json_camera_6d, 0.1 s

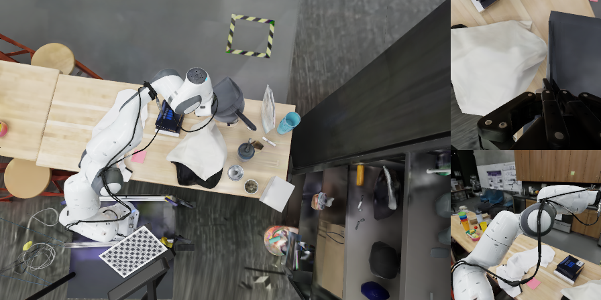R -88 -188 1123, 2 19 98, 68 -72 13, 4. Camera 1397, -1 -13 -99
{"arm": {"position": [-0.088, -0.188, 1.123], "rotation": [-0.730, -0.668, 0.144, 0.683, -0.718, 0.132], "gripper": 0.004}}

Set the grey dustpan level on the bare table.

{"arm": {"position": [-0.199, -0.273, 1.178], "rotation": [-0.940, -0.332, 0.084, 0.342, -0.923, 0.178], "gripper": 0.000}}
